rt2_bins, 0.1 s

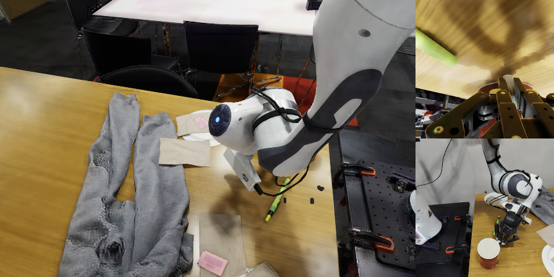R 370 -112 22, -52 -44 -73, 65 -76 0, 13. Camera 475 416 605, 17 -68 -72, -97 -24 0

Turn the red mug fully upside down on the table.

0 127 128 128 128 128 128 254
